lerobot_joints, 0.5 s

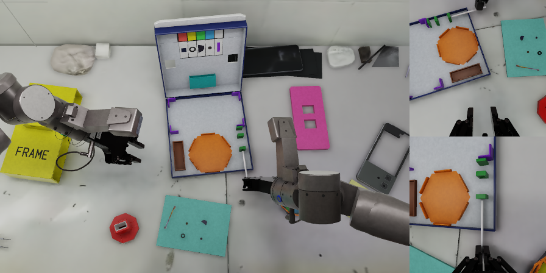R joints 61 60 -95 -121 123 15 -46, 343 -110 24, 30 35 -89, 10 -94 -34, 2. L joints -66 57 80 -94 -27 14 -66, 392 143 91, -10 -58 -81, -98 17 0, 26. Camera 149 -1 863, 34 -1 -94, 0 -100 1
{"right_j1.pos": 61.3, "right_j2.pos": 60.0, "right_j3.pos": -95.2, "right_j4.pos": -121.0, "right_j5.pos": 123.0, "right_j6.pos": 15.4, "right_j7.pos": -45.8, "right_grip.pos": 3, "left_j1.pos": -65.8, "left_j2.pos": 57.5, "left_j3.pos": 80.3, "left_j4.pos": -94.0, "left_j5.pos": -26.8, "left_j6.pos": 13.6, "left_j7.pos": -65.6, "left_grip.pos": 37}

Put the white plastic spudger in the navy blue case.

{"right_j1.pos": 62.7, "right_j2.pos": 56.0, "right_j3.pos": -94.8, "right_j4.pos": -118.9, "right_j5.pos": 124.3, "right_j6.pos": 15.7, "right_j7.pos": -51.0, "right_grip.pos": 0, "left_j1.pos": -65.8, "left_j2.pos": 57.5, "left_j3.pos": 80.3, "left_j4.pos": -94.0, "left_j5.pos": -26.8, "left_j6.pos": 13.6, "left_j7.pos": -65.6, "left_grip.pos": 37}
